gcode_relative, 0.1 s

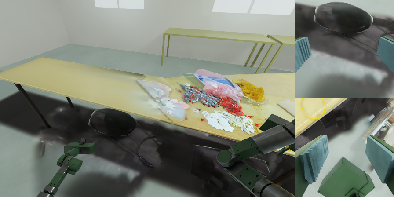R 448 -552 78, 8 -10 -99, -79 -62 0, 49. L 642 404 -206, 75 1 -66, 0 -100 -3, 86. Base. Head 0 39. Camera 138 -1 593, 78 0 -62, 1 -100 1

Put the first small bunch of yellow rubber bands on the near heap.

M100 (base) 5.0 1.2 0.5
